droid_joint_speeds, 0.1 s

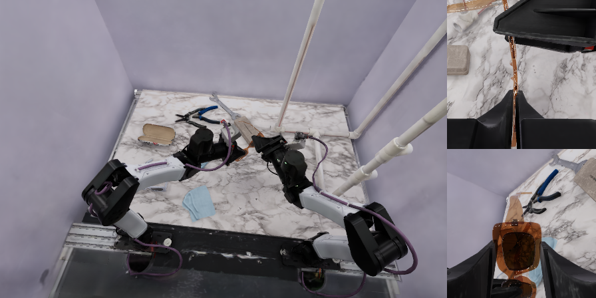R joints 31 75 29 44 10 56, 352 -89 215, 93 37 -4, 17 -53 -83, 46. L joints -39 88 48 28 22 -3, 313 -32 188, 47 -86 -21, -86 -50 12, 4. Camera -158 10 923, 54 3 -84, 9 -100 2

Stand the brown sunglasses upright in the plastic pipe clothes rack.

[0.00, 0.00, 0.00, 0.00, 0.00, 0.00, 0.94, 0.00, 0.00, 0.00, 0.00, -0.01, -0.01, 1.00]
